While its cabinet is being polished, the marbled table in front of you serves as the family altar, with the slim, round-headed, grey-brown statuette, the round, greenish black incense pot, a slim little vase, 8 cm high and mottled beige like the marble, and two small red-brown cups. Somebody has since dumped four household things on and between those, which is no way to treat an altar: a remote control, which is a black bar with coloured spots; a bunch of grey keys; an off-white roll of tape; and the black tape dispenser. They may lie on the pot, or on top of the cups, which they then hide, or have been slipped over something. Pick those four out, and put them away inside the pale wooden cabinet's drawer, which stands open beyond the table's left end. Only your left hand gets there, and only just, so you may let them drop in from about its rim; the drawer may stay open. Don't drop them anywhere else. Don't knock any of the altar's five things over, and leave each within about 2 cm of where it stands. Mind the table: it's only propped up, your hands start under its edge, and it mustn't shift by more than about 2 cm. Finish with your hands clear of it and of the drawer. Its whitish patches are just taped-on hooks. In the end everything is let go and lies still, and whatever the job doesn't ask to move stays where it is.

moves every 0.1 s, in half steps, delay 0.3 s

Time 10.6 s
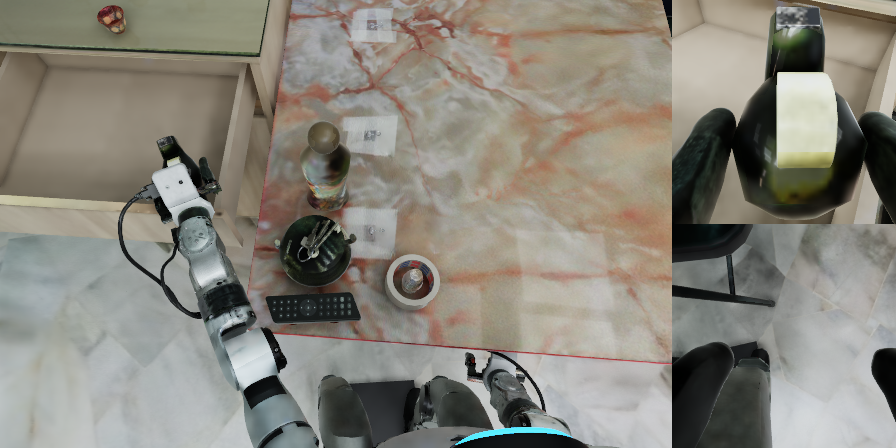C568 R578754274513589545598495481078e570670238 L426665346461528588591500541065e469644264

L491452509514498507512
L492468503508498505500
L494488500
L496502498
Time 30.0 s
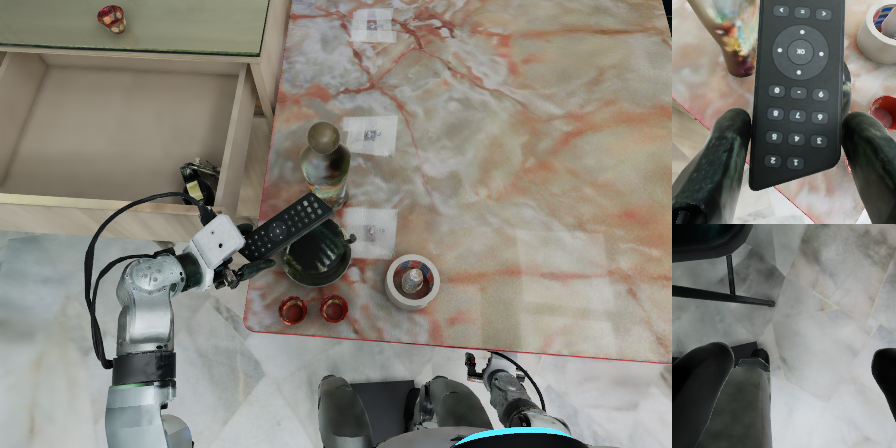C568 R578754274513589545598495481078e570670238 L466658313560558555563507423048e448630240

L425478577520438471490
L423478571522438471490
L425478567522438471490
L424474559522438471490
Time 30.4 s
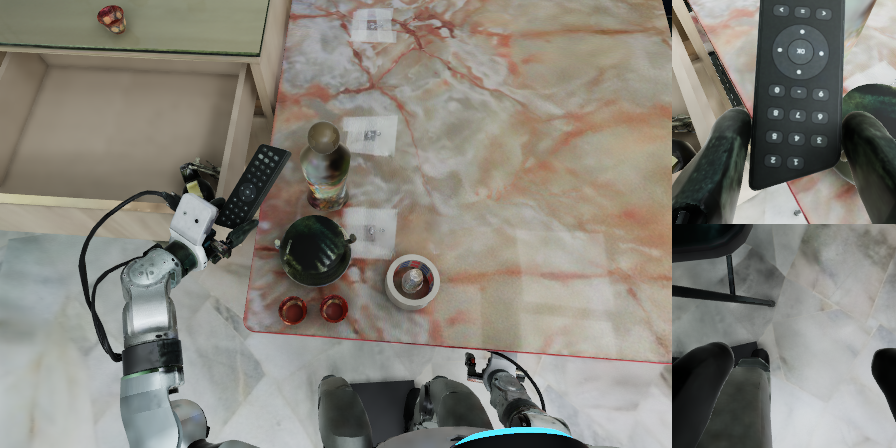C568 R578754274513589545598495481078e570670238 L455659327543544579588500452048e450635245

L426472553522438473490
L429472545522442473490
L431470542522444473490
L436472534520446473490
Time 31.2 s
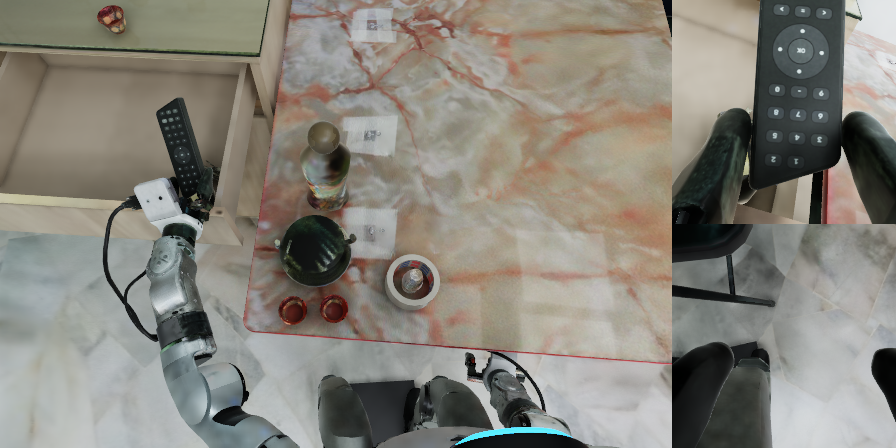C568 R578754274513589545598495481078e570670238 L431662343485526595592469522048e459642256

L449472507517452479490
L462474501515464485490
L472474500513474491490
L484470503510486497490
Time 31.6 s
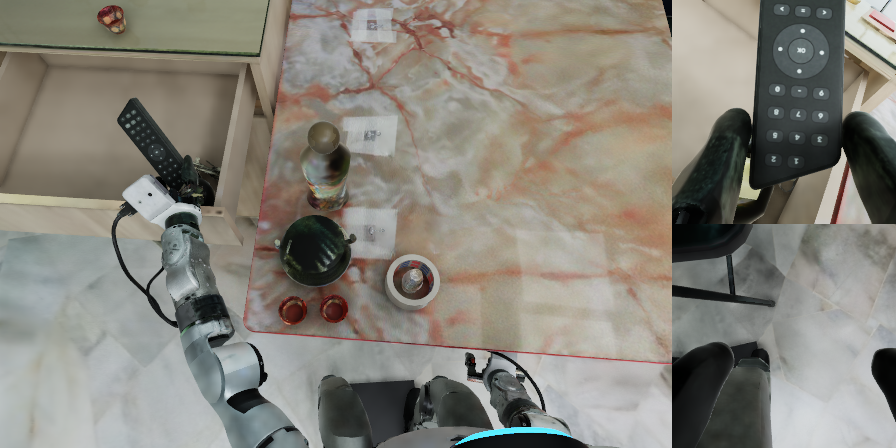C568 R578754274513589545598495481078e570670238 L423663344462524589577455545048e464641261

L492468505510494501490
L495468508510498503531
L499466508510500505531
L499468508508500505526
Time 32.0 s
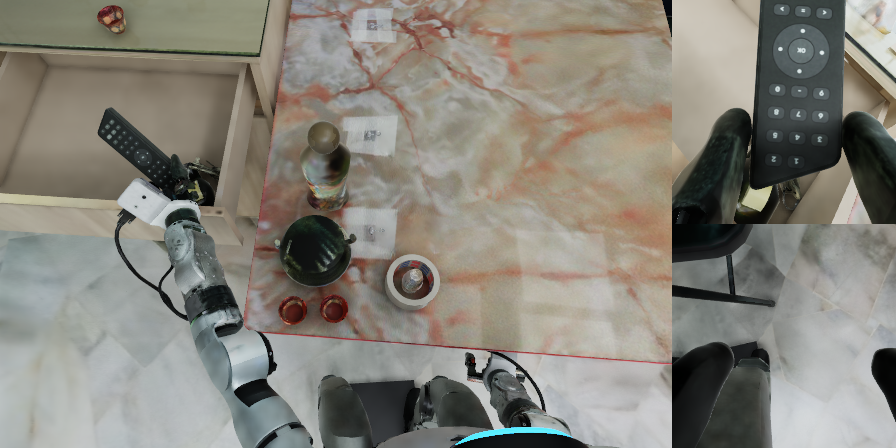C568 R578754274513589545598495481078e570670238 L421664343455525586571451551048e466640263

L501470508506502504507
L502476506
L504484506
L502488504
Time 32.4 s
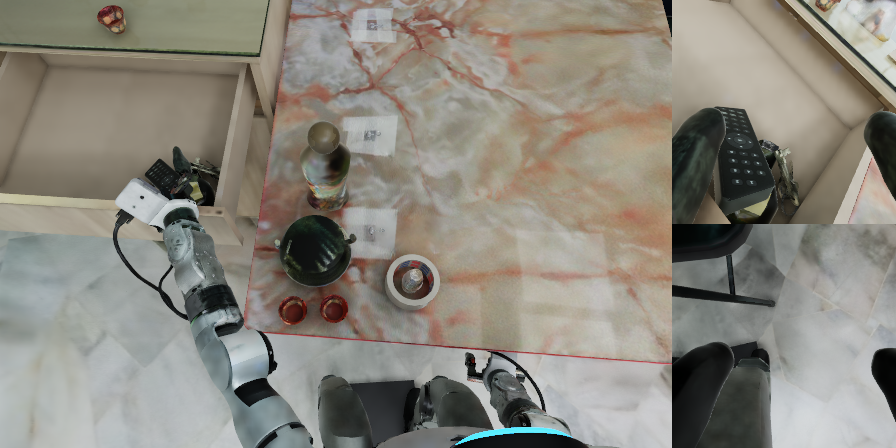C568 R578754274513589545598495481078e570670238 L420661344454522586570451551077e466640263

hold
hold
L498502498
L498504498
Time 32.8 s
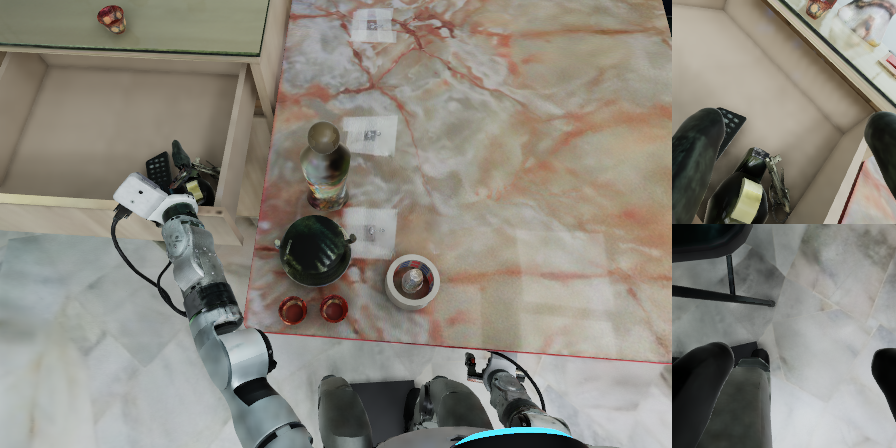C568 R578754274513589545598495481078e570670238 L421659345455521587572450549077e466639263

L498502498
hold
hold
hold
hold
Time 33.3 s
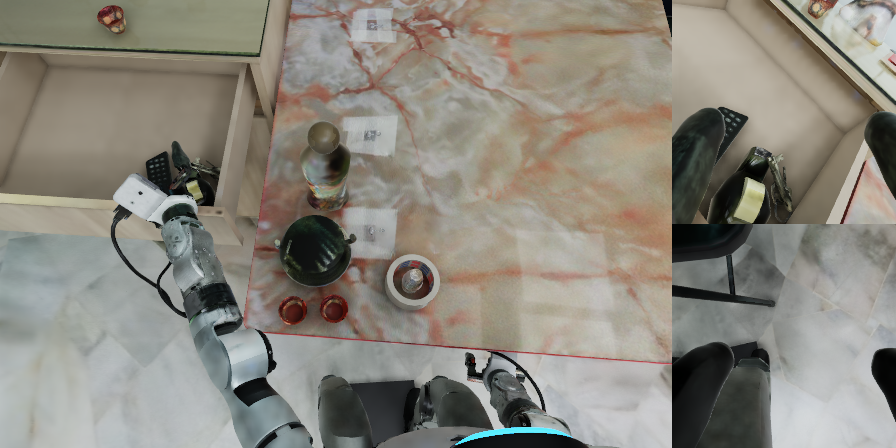C568 R578754274513589545598495481078e570670238 L421660344454521586571451550077e466640263

hold
hold
hold
L514504505496510502460
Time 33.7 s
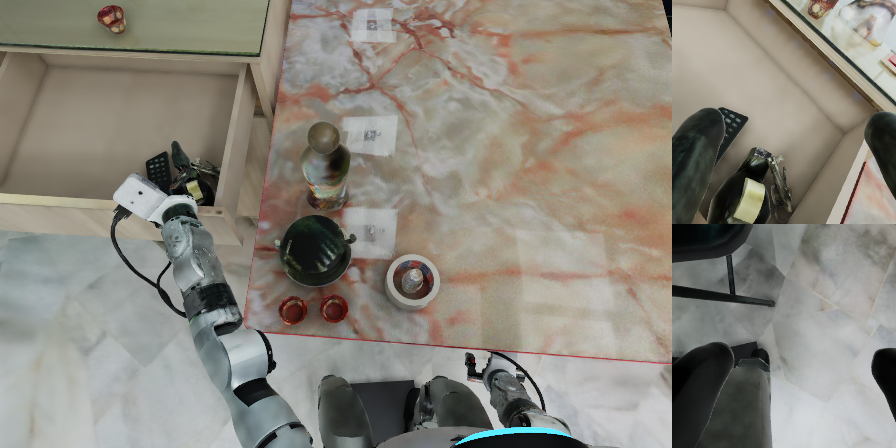C568 R578754274513589545598495481078e570670238 L421659344454521586571451550077e466640263

L530506508490518505460
L559506512481534511460
L583506514477546515478
L604504509475554514491
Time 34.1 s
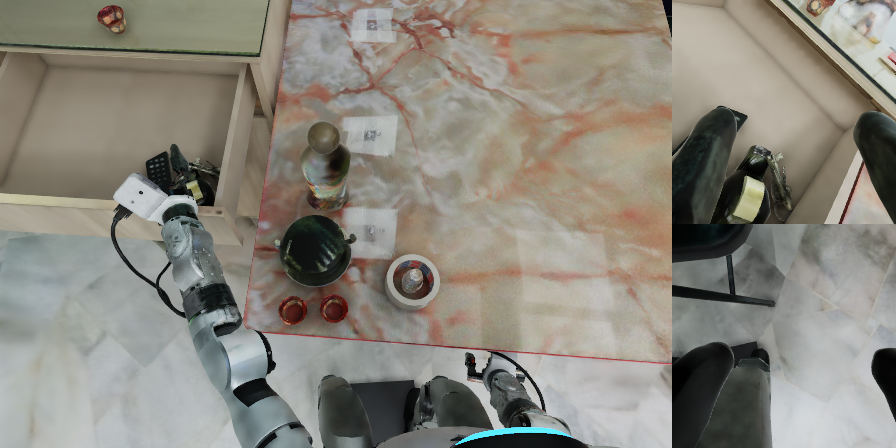C568 R578754274513589545598495481078e570670238 L423660345460524588575454547039e464640262

L616506502473556514500
L629504489471558516500
L636504479471560518500
L641502463471558518500
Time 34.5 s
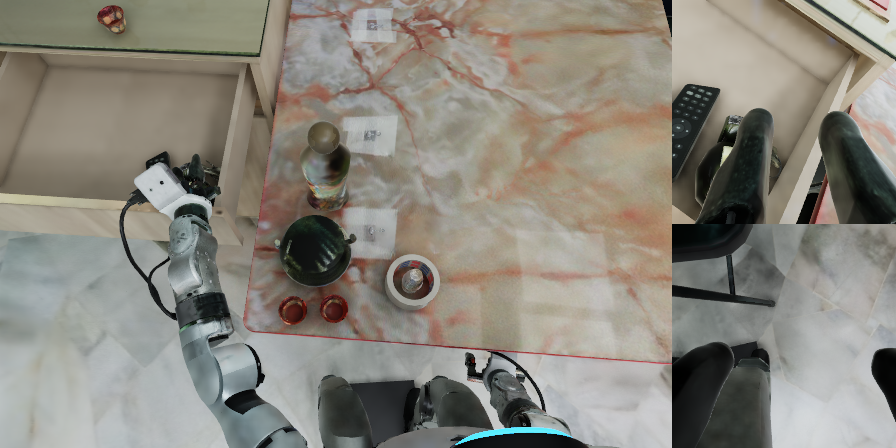C568 R578754274513589545598495481078e570670238 L440661346485536592591468527024e461641258

L645502456471558518500
L648502446473556516500
L644502439475554516500
L642504437479550515500
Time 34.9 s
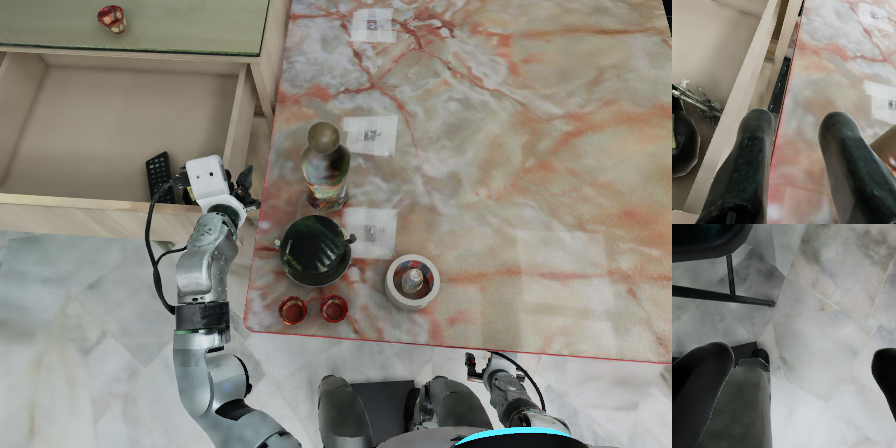C568 R578754274513589545598495481078e570670238 L465662340512552585598482497024e459640256

L638506437481548515500
L639518435481546513500
L635528433483542513500e542524531
L625538428483538511500e544532527
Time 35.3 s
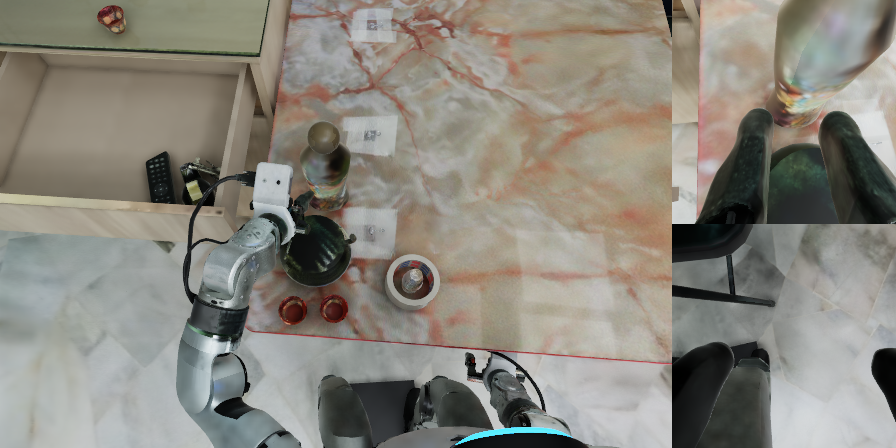C568 R578754274513589545598495481078e570670238 L490664329530565570594491468024e461640259

L615538427485534509500
L586536436487526509500
L576538439487520507500
L549532457490512503500
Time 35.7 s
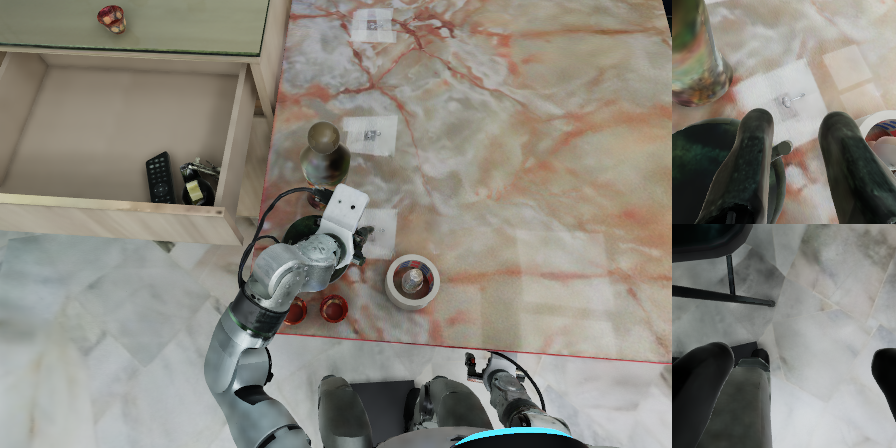C568 R578754274513589545598495481078e570670238 L512671317539574555585494447024e467644262

L534524470492506499500
L515512489
L512502497
L508496503
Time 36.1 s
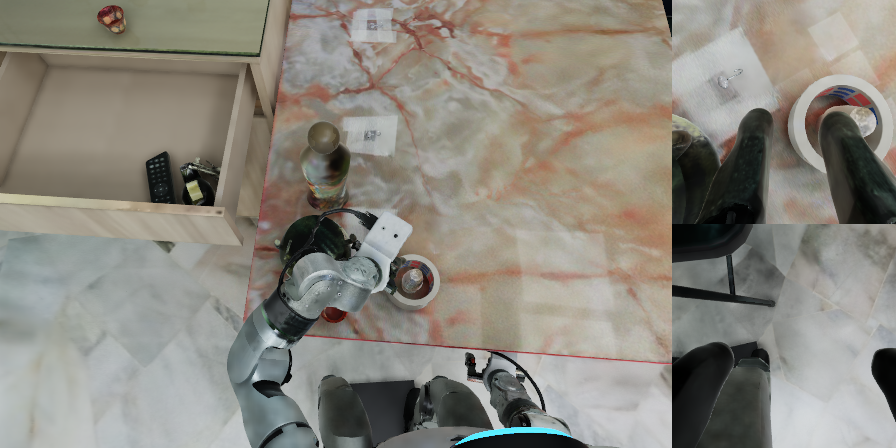C568 R578754274513589545598495481078e570670238 L520676309540578547580495441024e471647264

L506494502
L506494502
L506494502
L504496504
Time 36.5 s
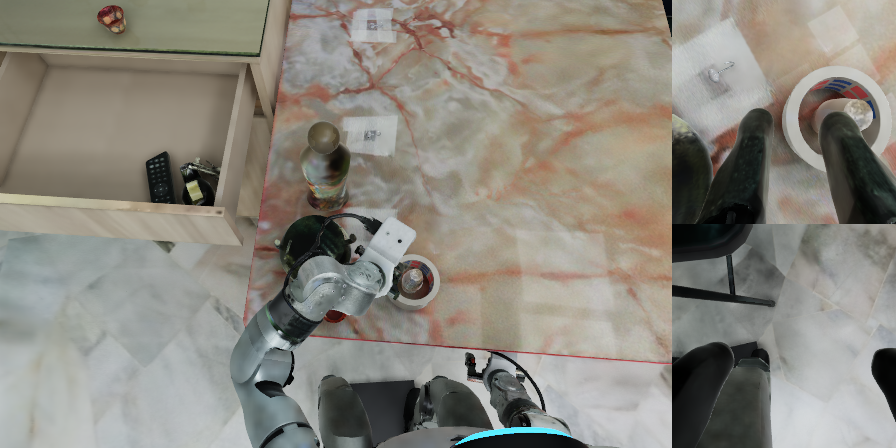C568 R578754274513589545598495481078e570670238 L520677308540579547580495440024e472648263

L502498504
hold
hold
L496502502
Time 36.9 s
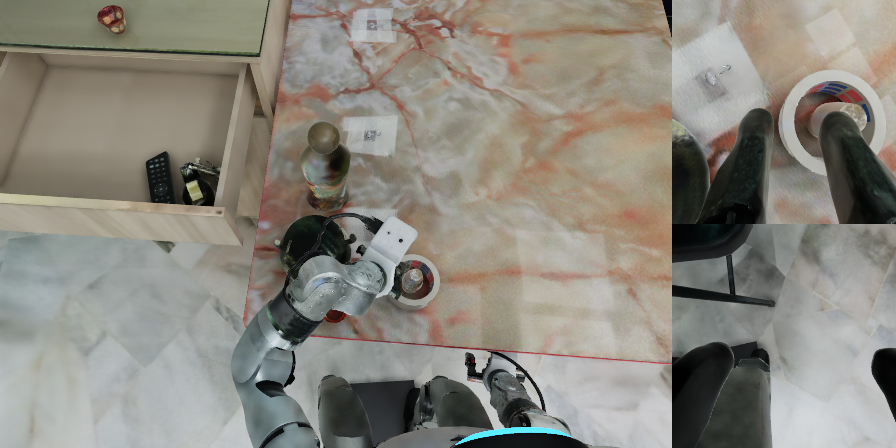C568 R578754274513589545598495481078e570670238 L521676309541578547580493440024e472648263

hold
hold
hold
hold
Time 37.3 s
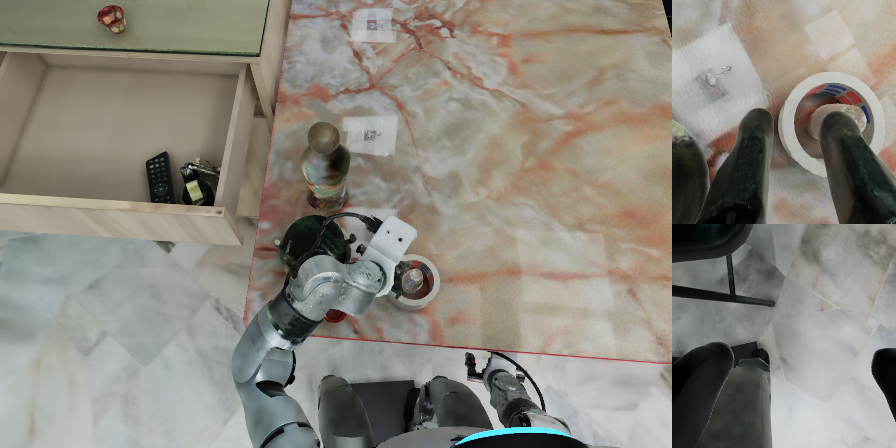C568 R578754274513589545598495481078e570670238 L521677309542578547580493440024e472648263

L502516506498502498500
L501530510494504494500
L501540514497502492500
L501544512496502494500
L499542510
L497540508
L500536504
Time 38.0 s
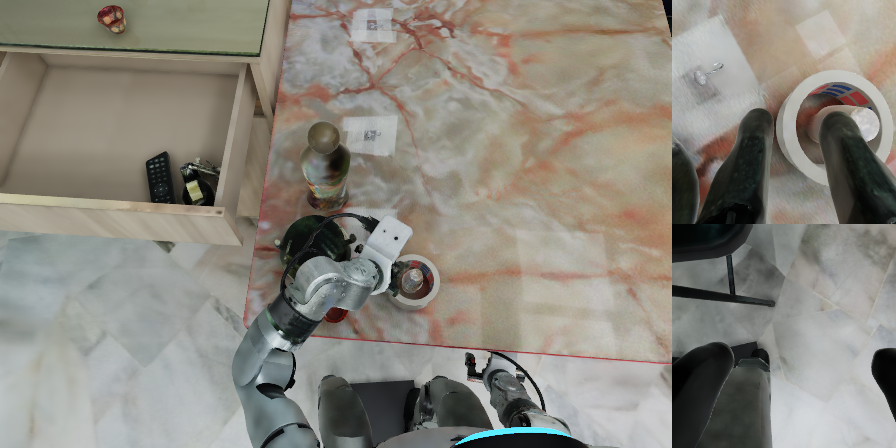C568 R578754274513589545598495481078e570670238 L522682310546577543579486440024e472650262

L500532504
L500526502
L502524500
L498526496
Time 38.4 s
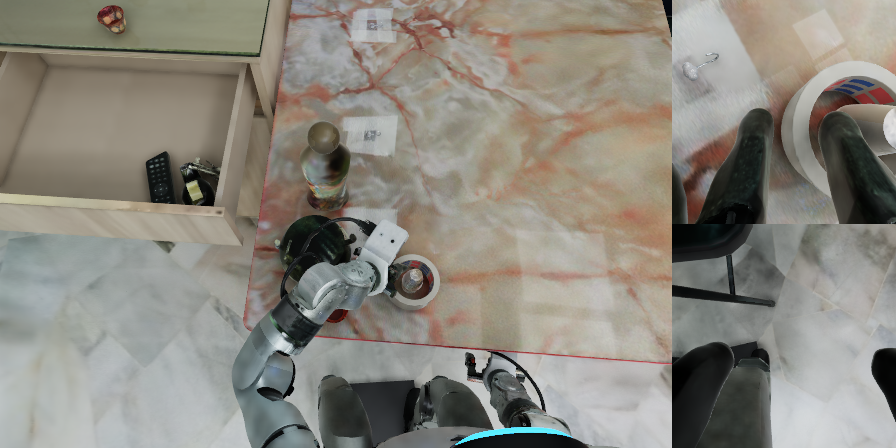C568 R578754274513589545598495481078e570670238 L522689311546577543579486440024e472652261

L496528494
L495526490496502506476
L493526487493502508476
L485526489495498510489
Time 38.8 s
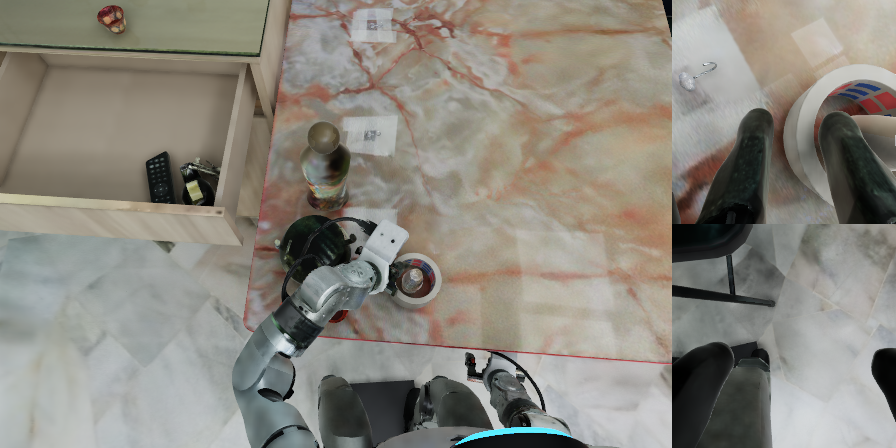C568 R578754274513589545598495481078e570670238 L523689313549574546578485439024e472652260

L485526489493498510490
L485526489493500510490
L485526489493500510490
L485526487493500510490
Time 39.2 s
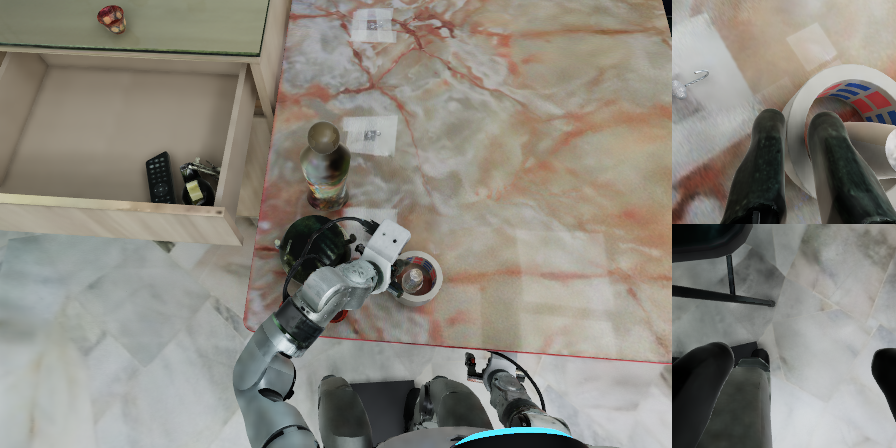C568 R578754274513589545598495481078e570670238 L525689313551573545577484439011e472652260

L485526487493500510490
L485526487493500510490
L485526487493500510490
L485526487493500510490
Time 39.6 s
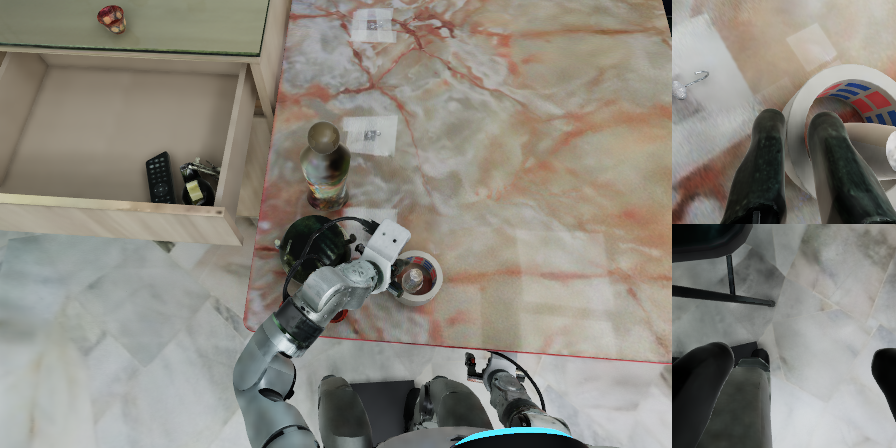C568 R578754274513589545598495481078e570670238 L525689313551573545577484439011e472652260

L485526487493500510490
L485526487493500510490
L485526487493500510490
L485526487493500510490
L485526487493500510490
L485526487493500510490
L485526487493500510490
L483526487493500510490
L485518487493500510490
L485510487493500510490
L485504487493500510490
L485498489495500510490
L489500491495500508490
L493500491
L495502492
L498502494
